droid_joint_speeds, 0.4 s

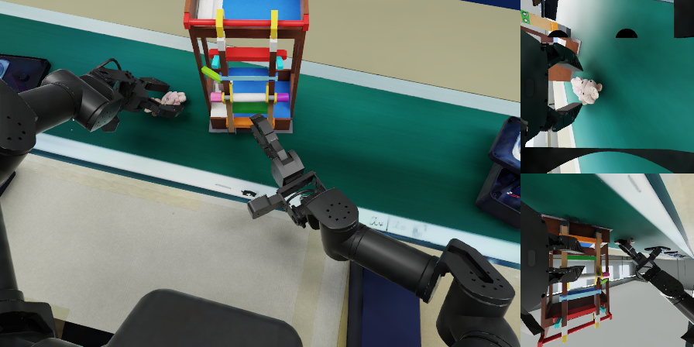R joints -56 -34 94 -93 24 21 -20, 564 77 134, 73 68 -4, 4 2 100, 33. L joints 83 139 34 -54 -80 2 30, 651 348 22, 53 -47 -71, 66 75 0, 81. Camera 126 -43 881, 38 10 -92, 25 -97 0

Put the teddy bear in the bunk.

[-0.19, -0.53, 0.00, -0.91, -0.04, 0.32, 0.65, 0.69, 0.03, 0.02, 0.01, 0.05, 0.01, 0.00, 0.04, 0.70]
